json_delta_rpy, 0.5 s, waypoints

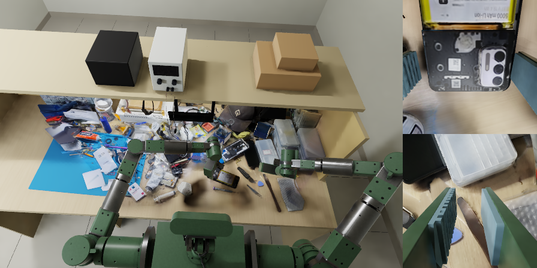R 437 -352 100, 46 -7 -88, -18 -98 -1, 21. L 450 -65 21, -4 -9 -100, -94 35 1, 76. Camera -108 11 1195, 56 0 -83, 4 -100 3

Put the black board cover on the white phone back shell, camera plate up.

{"right": {"position": {"x": -0.1, "y": 0.1, "z": 0.0}, "grip": 0.23}, "left": {"position": {"x": 0.5, "y": -0.2, "z": -0.9}, "rotation": {"roll": -0.1, "pitch": 0.0, "yaw": 0.2}, "grip": 0.65}}
